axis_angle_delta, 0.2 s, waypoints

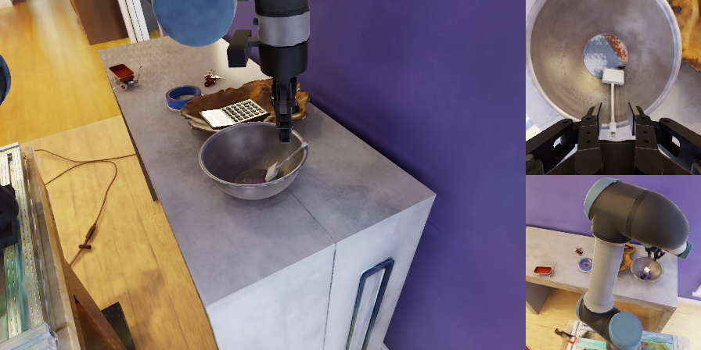R 511 -108 114, 1 -1 -100, 59 81 0, 30. Camera 223 -538 440, 37 67 -64, 85 -52 -6

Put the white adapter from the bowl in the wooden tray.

position: -0.9 0.3 -4.8; rotation: 0.41 0.91 -0.01 0.3; gripper: 3.0
